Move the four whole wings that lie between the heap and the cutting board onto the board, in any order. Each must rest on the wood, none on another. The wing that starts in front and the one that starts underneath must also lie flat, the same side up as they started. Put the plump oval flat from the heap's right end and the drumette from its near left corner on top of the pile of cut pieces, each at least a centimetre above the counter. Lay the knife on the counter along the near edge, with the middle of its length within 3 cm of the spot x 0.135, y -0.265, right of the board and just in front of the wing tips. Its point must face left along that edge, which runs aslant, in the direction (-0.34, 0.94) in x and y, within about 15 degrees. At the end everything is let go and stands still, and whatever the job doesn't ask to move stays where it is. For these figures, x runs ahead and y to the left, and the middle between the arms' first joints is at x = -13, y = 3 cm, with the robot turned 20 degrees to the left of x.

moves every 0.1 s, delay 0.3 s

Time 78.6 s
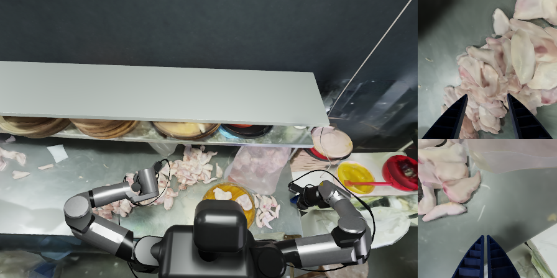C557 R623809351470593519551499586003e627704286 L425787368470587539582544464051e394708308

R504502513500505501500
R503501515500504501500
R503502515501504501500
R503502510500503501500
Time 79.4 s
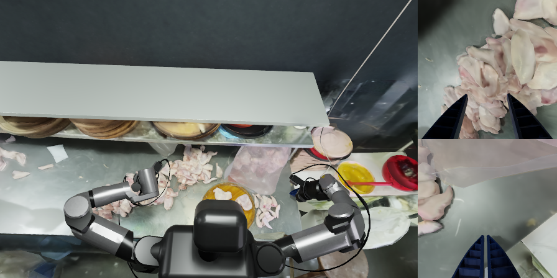C557 R625810361469592524561500579003e625704296 L425787368470587539582544464051e394708308

R503502514501504502500
R503502514500504501500
R502502514500504501500
R501501511500503501500
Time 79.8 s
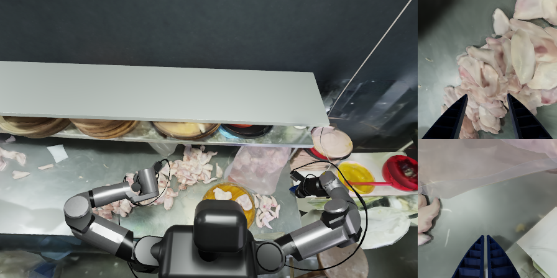C557 R626810367468591528567501574003e623706301 L425787368470587539582544464051e394708308

R501502510500503501500
R501501513500504502500
R502502514500505502500
R503502514500505501500
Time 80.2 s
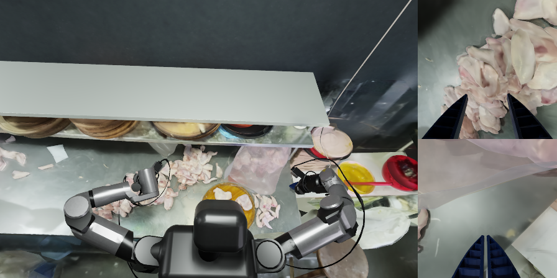C557 R626810372468590529570502571003e622708304 L425787368470587539582544464051e394708308

R502502514500505501500
R501501515501504502500
R501502514501504502500
R502502510500503501500
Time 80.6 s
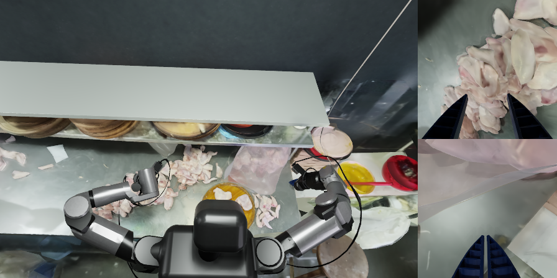C557 R627811378468589532576503565003e620711309 L425787368470587539582544464051e394708308

R501501509500503501500
R501501510500503501500
R501501509500503501500
R501501509
